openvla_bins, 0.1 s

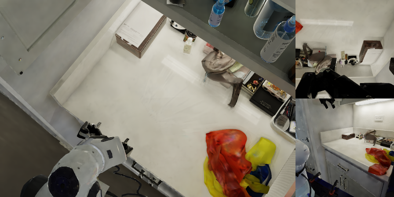R -100 100 1165, 22 -23 95, -87 -49 8, 87. Camera 1539, 0 -29 -96

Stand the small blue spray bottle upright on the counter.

135 118 111 135 135 128 255
